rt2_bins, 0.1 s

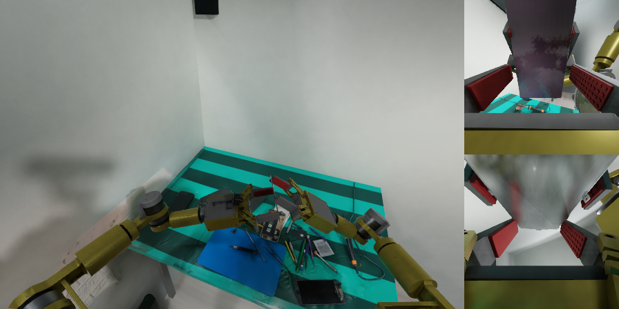R 481 -116 360, 0 81 58, -100 0 0, 68. L 481 -121 312, 1 -97 24, -100 -1 1, 83. Base. Camera 57 0 776, 81 0 -58, 0 -100 0

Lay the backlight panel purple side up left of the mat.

0 128 128 128 128 128 128 68 128 128 128 128 128 128 14 128 128 128
